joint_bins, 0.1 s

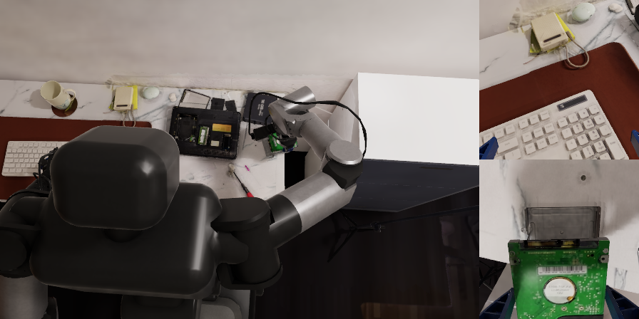R joints -48 -60 61 -79 109 -65 13, 379 -331 72, 0 0 -100, 95 30 0, 70. L joints 45 14 21 -129 -107 -43 -30, 243 325 168, 79 -20 -58, -28 -96 -5, 102. Camera -47 -203 1247, 28 2 -96, 6 -100 0

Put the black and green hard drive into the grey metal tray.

131 126 128 121 133 133 134 143 128 128 128 128 128 128 128 255
